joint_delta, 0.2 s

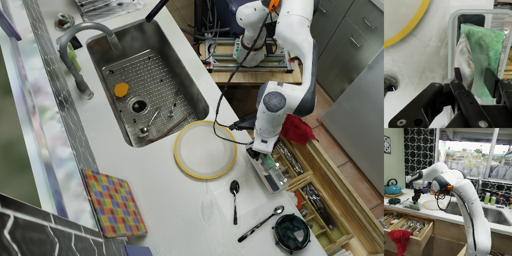R joints 19 28 -31 -89 23 120 -44, 711 -57 326, 13 8 -99, -42 91 2, 35. Camera 1115 -334 1382, -45 0 -89, -1 100 0

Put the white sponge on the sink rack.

R507489499477499531497499
